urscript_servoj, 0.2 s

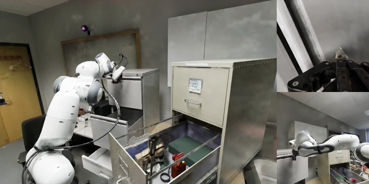R joints -4 25 36 -72 -38 130 -35, 776 268 594, 69 4 -72, -70 30 -65, 0. Camera -171 -547 806, 81 53 -24, 54 -84 -4
servoj([-0.0775, 0.4296, 0.6269, -1.2563, -0.6690, 2.2753, -0.6071])
rq_move(255)

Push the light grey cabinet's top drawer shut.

servoj([-0.0146, 0.5697, 0.6130, -1.0597, -0.7031, 2.2435, -0.6705])
